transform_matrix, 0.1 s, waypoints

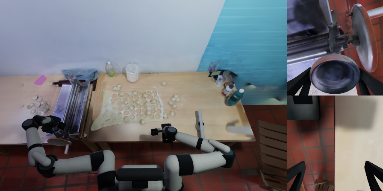R 313 -173 134, 4 0 -100, 100 2 4, 89. L 342 599 208, -1 0 -100, -97 25 1, 66. Camera -83 -17 1270, 55 0 -84, 0 -100 0
right matrix: -0.016 0.999 0.043 0.313 1.000 0.016 0.001 -0.173 0.000 0.043 -0.999 0.134; gripper: 0.089
left matrix: -0.246 -0.969 -0.005 0.342 -0.969 0.246 0.004 0.599 -0.002 0.006 -1.000 0.208; gripper: 0.066

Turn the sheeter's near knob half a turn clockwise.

right matrix: -0.016 0.999 0.042 0.315 1.000 0.016 0.001 -0.173 0.000 0.042 -0.999 0.136
left matrix: -0.264 -0.965 -0.008 0.342 -0.965 0.264 -0.005 0.599 0.007 0.006 -1.000 0.208; gripper: 0.086
